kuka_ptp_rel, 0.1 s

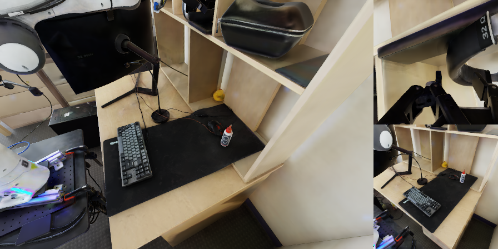R joints 8 44 11 -40 -47 126 62, 898 92 554, 76 -34 -56, 51 84 19, 49. Camera 483 -543 672, 32 60 -74, 88 -47 0

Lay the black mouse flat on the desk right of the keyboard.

PTP_REL {A1 -0.42, A2 -3.74, A3 -0.09, A4 -5.66, A5 -0.19, A6 1.08, A7 1.46}
GRIP(48.2)
